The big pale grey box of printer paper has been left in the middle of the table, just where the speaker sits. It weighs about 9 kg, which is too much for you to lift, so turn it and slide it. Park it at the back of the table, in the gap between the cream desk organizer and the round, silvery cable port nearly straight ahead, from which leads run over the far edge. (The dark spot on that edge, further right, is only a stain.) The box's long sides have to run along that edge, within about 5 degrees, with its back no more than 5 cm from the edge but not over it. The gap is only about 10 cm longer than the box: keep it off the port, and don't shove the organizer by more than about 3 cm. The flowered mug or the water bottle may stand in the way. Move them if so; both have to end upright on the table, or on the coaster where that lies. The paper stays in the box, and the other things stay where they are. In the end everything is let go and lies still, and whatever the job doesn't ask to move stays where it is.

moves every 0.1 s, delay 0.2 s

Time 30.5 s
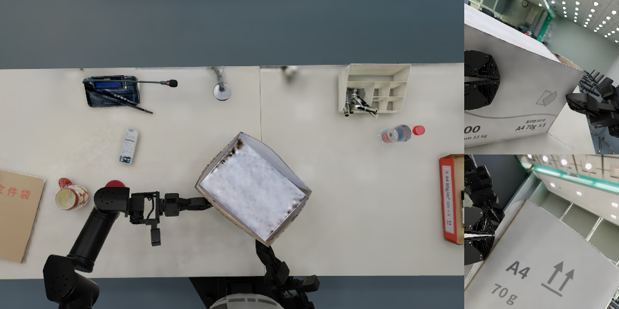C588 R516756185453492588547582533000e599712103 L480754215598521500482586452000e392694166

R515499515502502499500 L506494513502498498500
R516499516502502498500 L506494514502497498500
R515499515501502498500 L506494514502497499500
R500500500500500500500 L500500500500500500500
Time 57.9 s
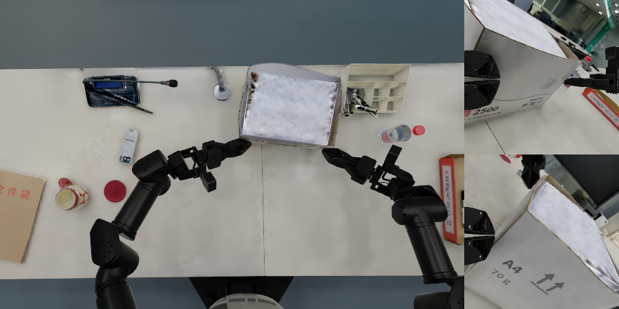C588 R574758260422542547563554556000e624685157 L512756266591533526493573432000e418699186

R503489518504501499500 L500497507501498500500
R503489518504501499500 L500497507
R503489517503502499500 L500497506
R503489517503502499500 L500497506
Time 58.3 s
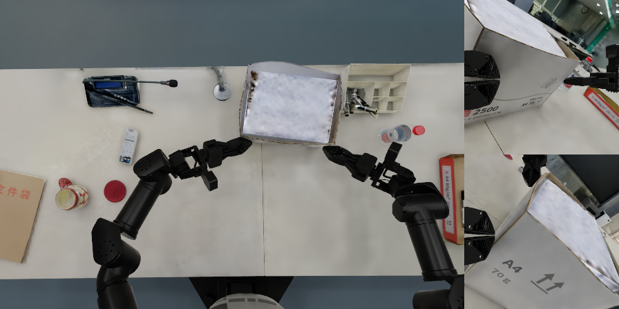C588 R575758262423544546564552556000e623685158 L513756267591533527494573432000e419699186

R502489518504501499500 L500497507
R502489518504501499500 L500497507
R502489517503502499500 L500497507500498500500
R502489516503502499500 L500497506
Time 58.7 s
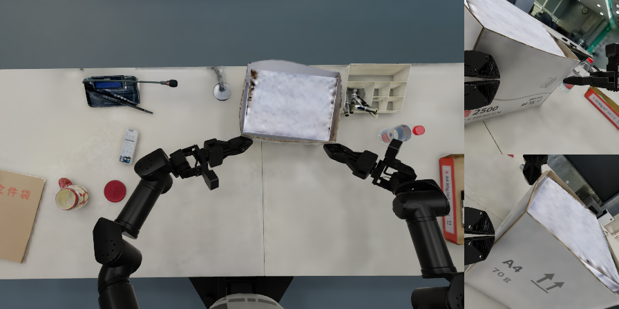C588 R576758264424546546565551557000e622685160 L513756268591533527494573432000e420699187

R502489517503501499500 L500497506
R502489517503501499500 L500497506
R502489517504502499500 L500497507
R501489517504502499500 L500497507501498500500
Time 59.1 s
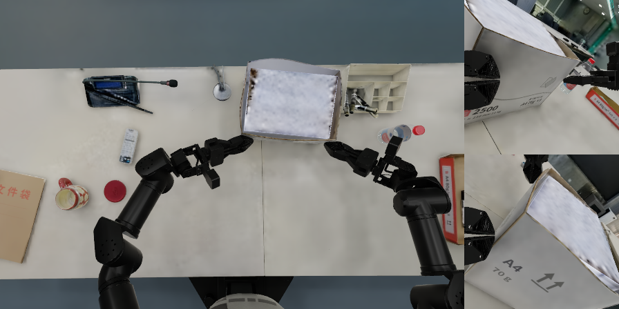C588 R577758266425548545565550556000e621685162 L514756269590533528494573432000e420699187

R501489517504501499500 L500497507
R501489517503501499500 L500497507
R500489514503501500500 L499497505
R500489514504501500500 L499497506
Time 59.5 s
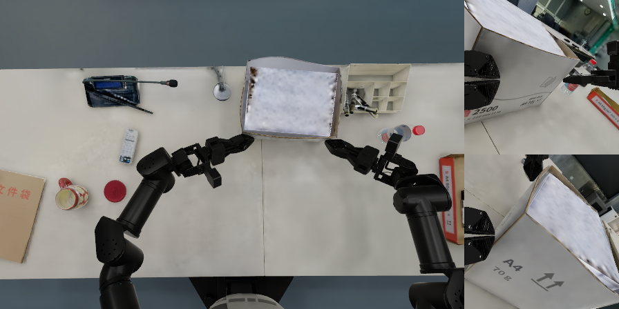C588 R577758268426549545567549556000e621685163 L515756270590533529495573432000e421699188

R500489515504501500500 L499497506
R500489515504501500500 L499497506
R500489514503501500500 L498497506500498500500
R500489514503501500500 L498497506
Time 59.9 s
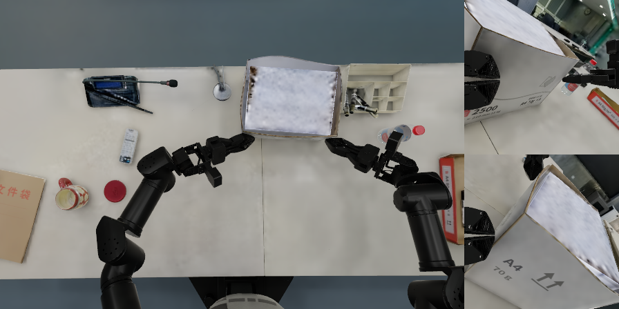C588 R578758269426550545567548557000e620685165 L515756271590533529495573432000e422699188

R500489515504501500500 L499497506
R500489514504502500500 L499497505
R500489514503502500500 L498497506
R500489514503501499500 L498497506
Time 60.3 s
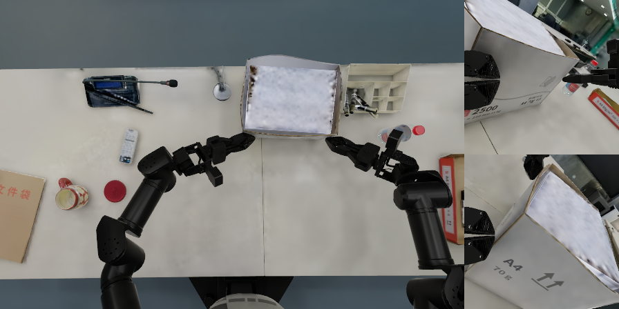C588 R578758270426551544567548557000e619685166 L515756272590534529495573432000e422699188

R500489514504501499500 L499497506
R499489513504501500500 L498497506
R499489514504501500500 L498497506501498499500
R500489515504501500500 L499497506
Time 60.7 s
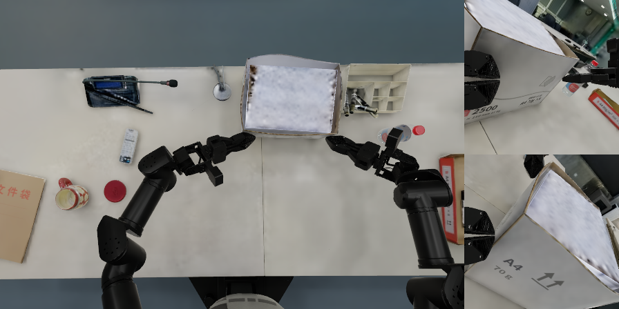C588 R578758271427552544568547557000e619685166 L516756272590534529495573432000e423699188

R500489515503501500500 L499497506
R499489513503501500500 L498498505
R499489512504501500500 L498498505
R499489511504501501500 L498498505
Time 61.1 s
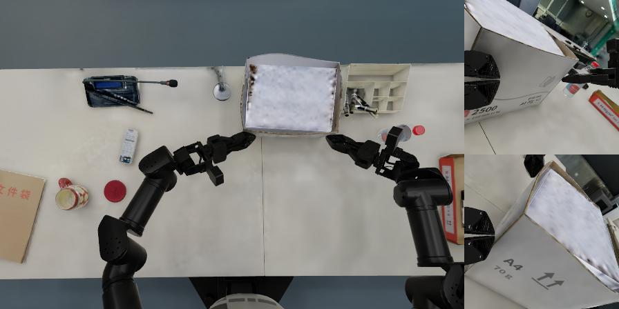C588 R578758272427552544568547557000e618685167 L516756273590533530496573432000e423699188

R499489511504501501500 L498498505
R499489511504501501500 L497498504
R499489511503501501500 L497498504
R499489511503501501500 L497498504
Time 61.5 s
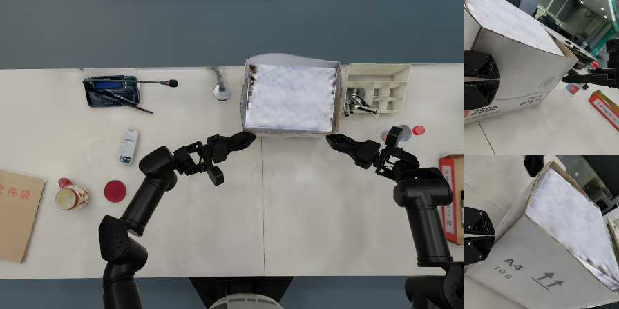C588 R578758272427552544568546557000e618685168 L516756273590533530496573432000e424699189

R499489511504501500500 L497498504
R499489511504501500500 L497498504
R499489511504501501500 L497498504
R499489511504502501500 L497498504
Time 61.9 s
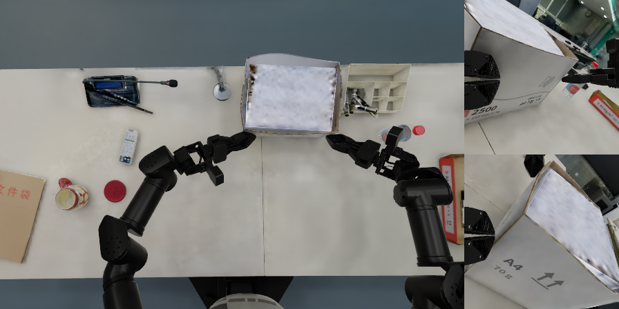C588 R578758272427552544568547557000e618685168 L516756273590533530496573432000e424699189

R499489511503502501500 L497498504
R499489511503501500500 L497498504
R499489511503501500500 L497498504
R499489511504501501500 L497498504
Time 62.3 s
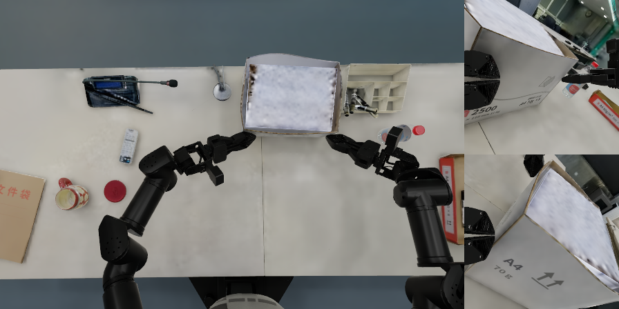C588 R578758272427552544568546557000e618685167 L516756273590533530496573432000e424699189

R499489511504501501500 L497498504
R499489511504501501500 L497498504
R499489511503501501500 L497498504
R499489511503501501500 L497498504
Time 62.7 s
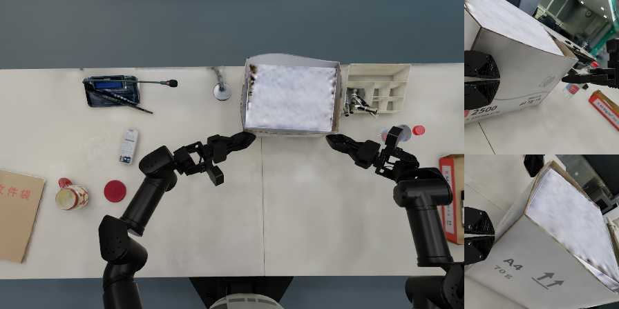C588 R578758272427552544568546557000e618685167 L516756273590533530496573432000e424699189

R499489511504501500500 L497498504
R499489511504501500500 L497498504
R499489511504501501500 L497498504
R499489511504501501500 L497498504
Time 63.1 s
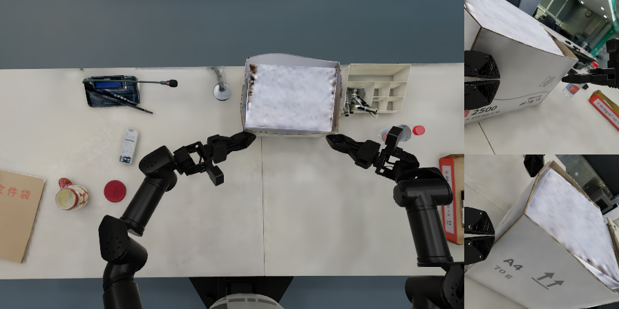C588 R578758272427553544568546557000e618685167 L516756273590533530496573432000e424699189

R499489511503501501500 L497498504
R499489511503501501500 L497498504
R499489511504501500500 L497498504
R499489511504501500500 L497498504
